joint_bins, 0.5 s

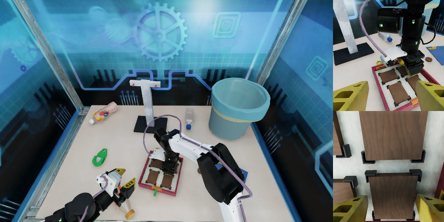R joints 37 121 89 -57 0 -40, 316 -67 32, 0 0 -100, 97 -23 0, 51. L joints -59 36 12 14 -24 -5, 199 100 192, 80 -57 -18, -58 -82 -1, 52. Camera -42 -63 807, 69 3 -72, 2 -100 -1

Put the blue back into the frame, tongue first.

128 124 128 128 127 128 139 85 180 136 135 72 92 120
